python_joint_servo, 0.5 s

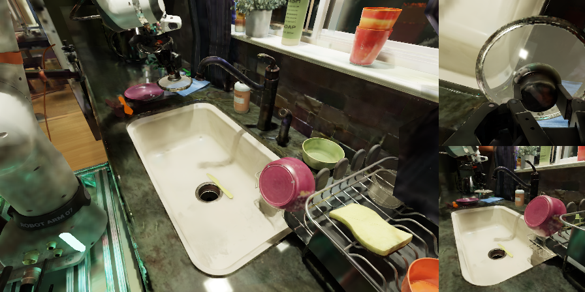R joints 10 14 39 -120 -26 141 43, 428 450 142, 22 7 -97, -38 92 -2, 43. Camera 180 -415 452, 37 69 -62, 88 -48 0
arm.servo_j([0.176, 0.250, 0.679, -2.103, -0.450, 2.468, 0.743])
arm.gripper.move(0.043)

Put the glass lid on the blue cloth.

arm.servo_j([0.466, 0.832, 0.582, -1.274, -0.580, 2.162, 0.519])
arm.gripper.move(0.003)
